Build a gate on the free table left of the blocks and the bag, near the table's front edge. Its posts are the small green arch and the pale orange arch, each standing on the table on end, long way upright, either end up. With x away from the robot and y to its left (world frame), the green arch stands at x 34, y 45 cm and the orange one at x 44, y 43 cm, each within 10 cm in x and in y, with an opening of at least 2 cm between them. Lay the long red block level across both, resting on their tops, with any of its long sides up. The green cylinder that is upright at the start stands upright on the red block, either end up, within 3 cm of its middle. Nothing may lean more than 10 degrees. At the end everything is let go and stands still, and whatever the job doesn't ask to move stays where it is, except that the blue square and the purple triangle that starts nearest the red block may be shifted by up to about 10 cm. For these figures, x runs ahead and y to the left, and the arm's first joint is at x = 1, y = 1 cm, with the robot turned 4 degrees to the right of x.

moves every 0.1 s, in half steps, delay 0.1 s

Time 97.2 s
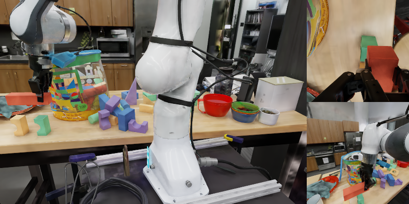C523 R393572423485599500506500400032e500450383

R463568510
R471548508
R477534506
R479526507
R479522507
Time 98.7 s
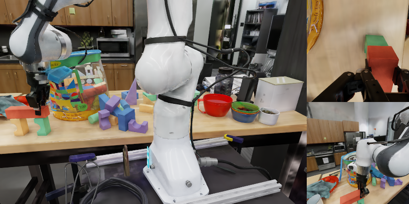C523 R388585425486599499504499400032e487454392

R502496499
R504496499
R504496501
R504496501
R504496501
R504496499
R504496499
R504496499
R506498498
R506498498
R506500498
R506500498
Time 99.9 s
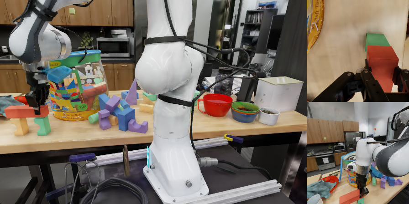C523 R387585425486599499504499400032e487454392

R506502498
R506502498
R506500498
hold
hold
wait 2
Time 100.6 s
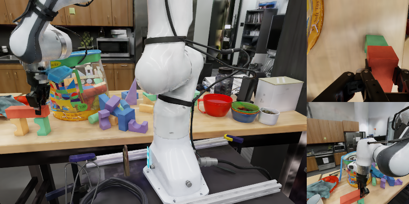C523 R388585425486599499504500400032e488453392

hold
hold
R500500500500500500536
R500500500500500500536
R500500500500500500536
R500498500500500500528
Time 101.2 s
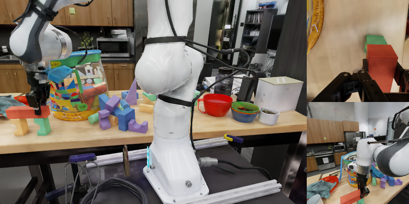C523 R388585425486599499504500400048e488453391

R499480498500500500519
R499462496500500500511
R504430492
R509404489
R545392478498504501500
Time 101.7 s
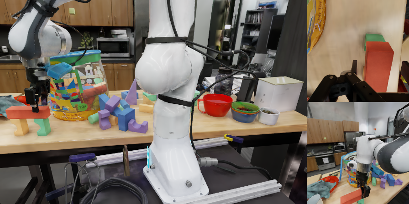C523 R389578425487599500505501400068e493452388

R583390466498508501500
R629412457498516501500
R664434453498522501500
R686456471498530501500
R695468491498536501500
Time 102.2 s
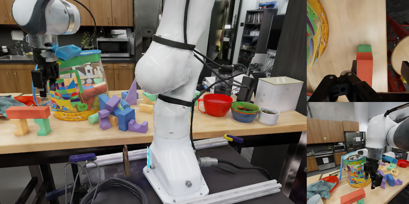C523 R405564420489599501498500400068e511449375

R694474519498540501500
R688478538499542503500
R679482554497544503500
R672484565499544503500
R667486577501542502500
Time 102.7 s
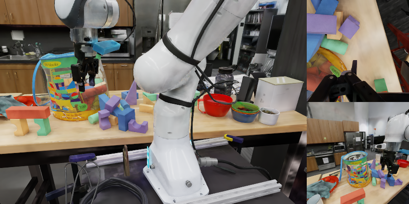C523 R444561427492600502471500404068e536456354

R662488585501540502500
R657490591500538500500
R654492594498536501500
R651494599498536501500
R650496601497536499500
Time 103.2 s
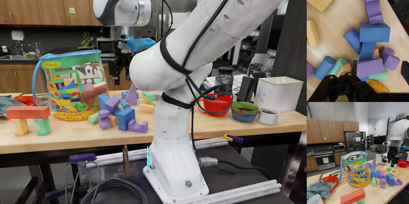C523 R472560443494600504448501414068e539462342

R649496604496536499500
R648494608495536497500
R647494617495534497500
R650496625495536497500
R652500632495536497500
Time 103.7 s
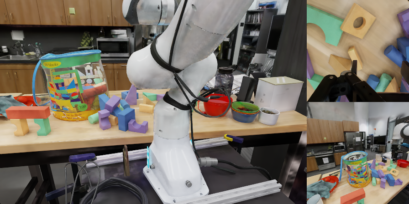C523 R503559460496600504427500432068e530459344

R653502636495536497500
R659506639494536496500
R661508640494536494500
R664516641494534494500
R666524642494532494500
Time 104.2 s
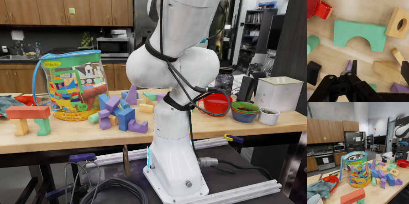C523 R528558476497600503413499450068e524452361

R658548637494524496500
R646568632495518497500
R619594614497512497500
R596612598499506496500
R565616575
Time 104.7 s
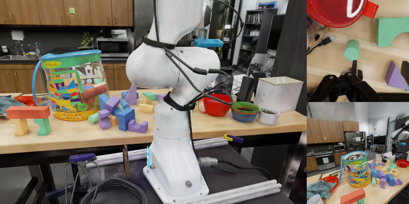C523 R555568494498600500407498464068e521450390

R544612557
R530592545
R523572537
R520544533
R517524530
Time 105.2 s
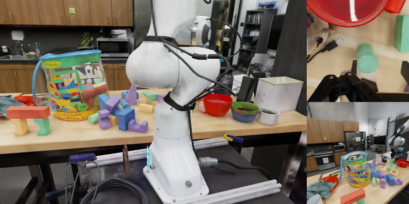C523 R559584498499600498407498464068e519453406

R515510531
R512506530
R511506528
R511506528
R511508521
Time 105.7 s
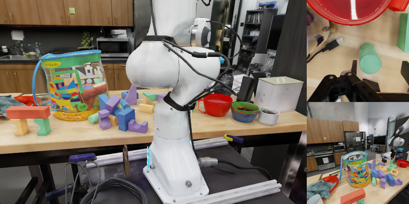C523 R559585500499600499407499464068e519454409

R510508516
R505506509
R501502504
hold
hold
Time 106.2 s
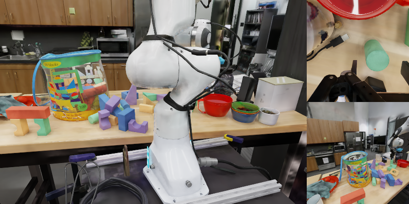C523 R561586502500600500407500464068e519455411

R499496498
R499496496
R497496497
R497498497
R497498497
R497498497
R497498497
R497498497
R497498497
R497498497
R499498496
R499500496
R499500496
R498500494
R499500496
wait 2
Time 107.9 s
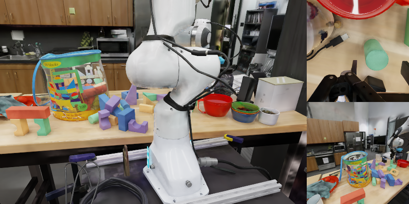C523 R560586502500600500407500464068e519455411

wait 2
R500520500
R502540499
R503552501
R506562504
R509556508
R510548509
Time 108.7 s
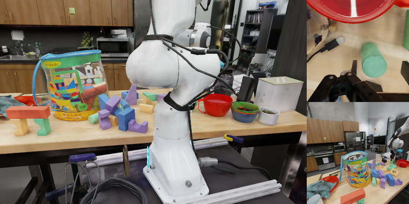C523 R559591500498600500407498464068e518456413

R510536511
R508526512
R508518512
R508514512
R508512512
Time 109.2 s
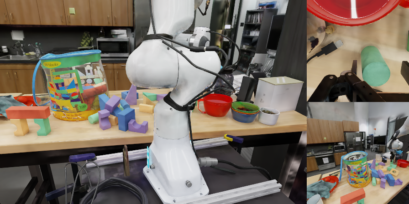C523 R559595500499600500407499464068e518457416

R510512511
R508512510
R507510508
R505504509
R503500508
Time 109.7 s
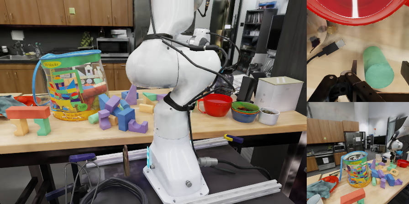C523 R560597501500600500407500464068e518458418

R502498506
hold
hold
hold
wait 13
R499498498498500501460
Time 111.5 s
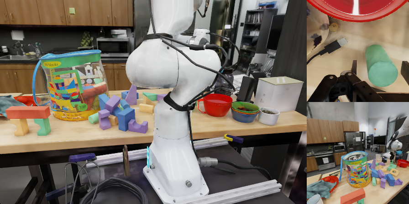C523 R561596502500600500407500464068e518458418

R499496498498500501460
R500496500500500500460
R501494502500500500460
R501494502500500500460
R501494502500500500462
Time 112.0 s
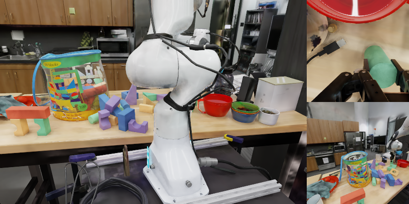C523 R560597501499600500407499464035e518458418

R500476500500500500467
R500460500500500500467
R501426497500500500467
R505398496
R504362492
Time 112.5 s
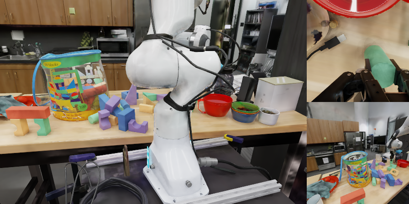C523 R560591502498600500407498463033e518456414

R499338490
R473326475501500496490
R449326460501498496490
R407360436501496496490
R376392419501494496490
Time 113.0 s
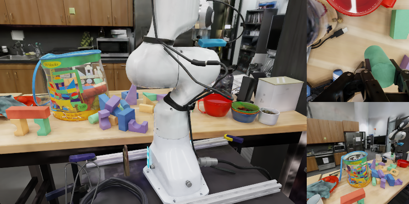C523 R557562500498600500408498461033e521450395

R349442403501492496490
R337478392501490496490
R335502387501490496490
R336512384501490497490
R341514385503490497490
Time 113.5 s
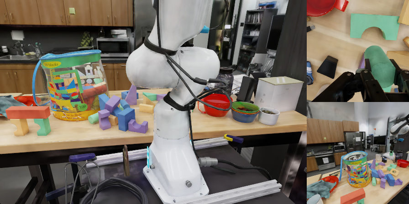C523 R526550483498600498412497453033e522450368

R343512386505492496490
R342510387505492496490
R340508387504492499490
R336508389503492501490
R338508390503492501490
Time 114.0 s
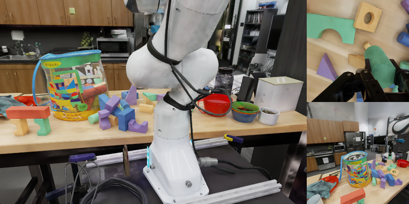C523 R496550464500600499416499446033e525454352

R340510394503492501490
R340510395503494501490
R339510398503494501490
R338510402501494502490
R335508410501492502490
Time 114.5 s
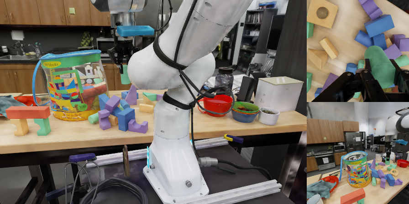C523 R468550447500600500420500440033e529457346

R330506420501492502490
R320504434501492502490
R308506444499494503490
R299510456498494501490
R294512464496494501490
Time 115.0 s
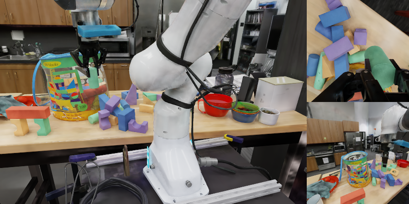C523 R436549430500600502426502433033e524454353

R287512475494494502490
R283510482494494502490
R285514494494494502490
R286518504496496501490
R303540511
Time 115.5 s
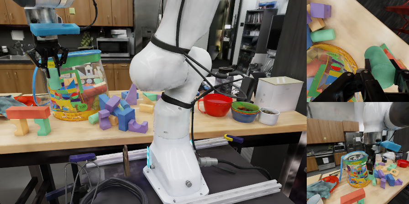C523 R405548424500600501430501428033e508450370

R317558513496500501490
R361580513
R398596509
R432588506
R456574502
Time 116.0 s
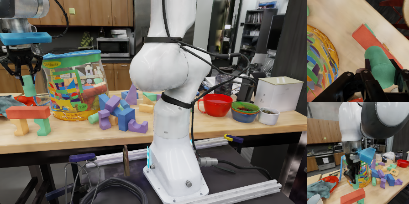C523 R382557426500600499432499427033e491452390

R468552498
R474538498
R478528497505502503490
R480524498505502503490
R480522498505504503490
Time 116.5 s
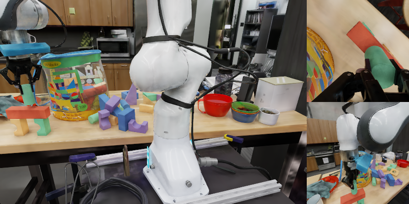C523 R380565426501600498432499427033e486454395

R481520500505504503490
R481518500505504503490
R481518500
R480518498
R480518498
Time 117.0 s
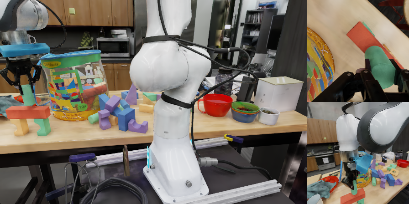C523 R380565426501600498431499427033e486455396

R485516499
R490512501
R495504504
R497500505
R499496503
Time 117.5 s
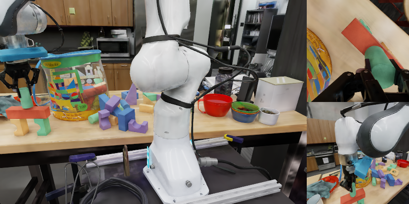C523 R377568426500600500431500428033e484456397

R500496500
hold
R504498499
R504498499
R504498499
R504498499
R504498499
R504498499
R504498499
R504498499
R504498499
R504500499
R504500499
R504500499
R504498499500500500537
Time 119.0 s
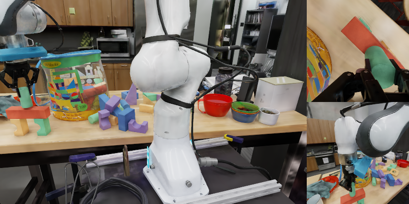C523 R377567426499600500431500428033e484456397

R504498499500500500537
R504498499500500500537
R504498499500500500530
R504484499500500500521
R504470499499500498512
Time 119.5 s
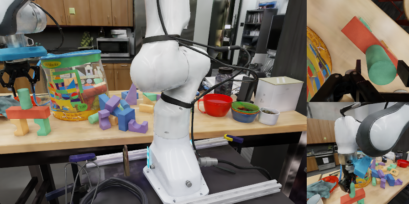C523 R377567426499600500431500428066e485455396

R506442498
R501420497
R500404487
R502400476
R506416462494496502500
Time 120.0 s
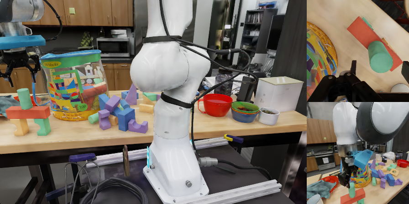C523 R378554426500600502429502429070e488453392

R511434452494496502500
R508460461494496502500
R504482475494496500500
R502498487494496500500
R502506493494496500500
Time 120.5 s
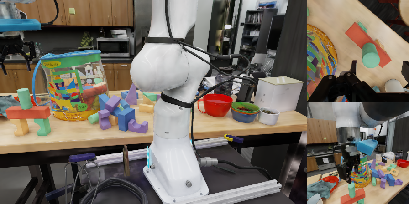C523 R380545421500600503430502429070e492451387

R500506494494496500500
R498506494494496500500
R499504496494498502500
hold
hold
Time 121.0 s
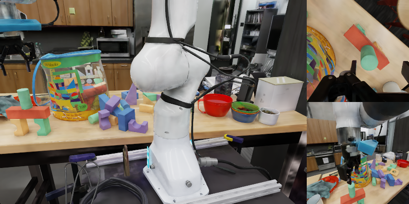C523 R380546419500600500431500428070e493451387

R497502503
hold
hold
R496500499
R496500499
R496500499
R496500499
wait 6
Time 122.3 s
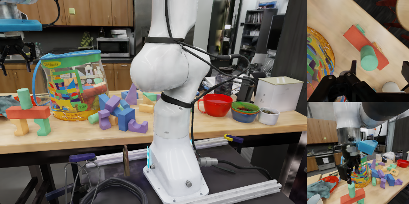C523 R380546420499600500431499428070e493451387

hold
hold
hold
hold
hold
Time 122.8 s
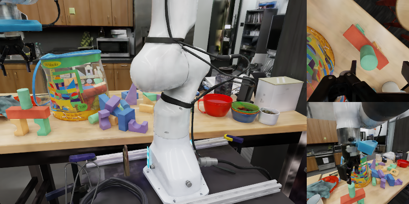C523 R380546420499600500431499428070e492451387

hold
hold
hold
hold
hold
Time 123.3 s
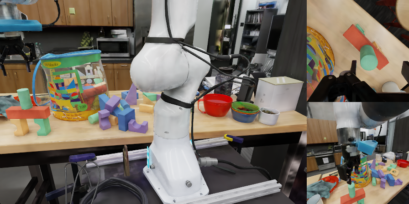C523 R380546420499600500431499428070e492451387

hold
hold
hold
hold
hold
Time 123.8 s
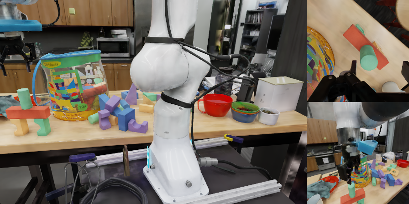C523 R380546420499600500431499428070e492451387

done
